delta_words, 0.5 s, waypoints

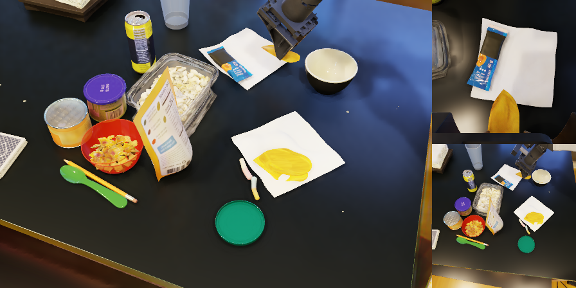R 154 620 791, -37 89 28, 62 1 78, 42. Camera 712, 0 76 65, 100 0 0

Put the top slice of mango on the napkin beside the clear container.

R left 22 down 17 away 81 tipaway 3 ccw 2 tipleft 3 close 9
